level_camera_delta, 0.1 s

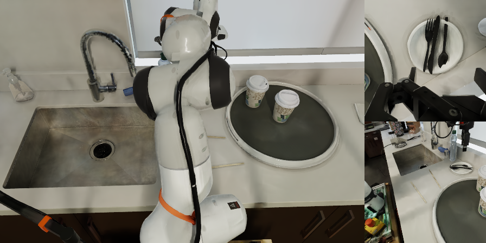R 79 757 920, 0 100 0, -83 0 56, 88. Camera 913, 0 76 65, 100 0 0

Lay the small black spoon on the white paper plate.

done
